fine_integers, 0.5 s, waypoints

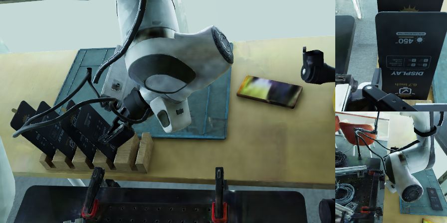R 441 139 111, -5 80 -60, 100 6 -1, 88. Camera -4 -198 714, 61 25 -75, 17 -97 -19
44132,13907,11138,-16080,-17025,-7991,8820

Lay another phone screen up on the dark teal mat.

43100,14352,10337,-16324,-16715,-8292,8820
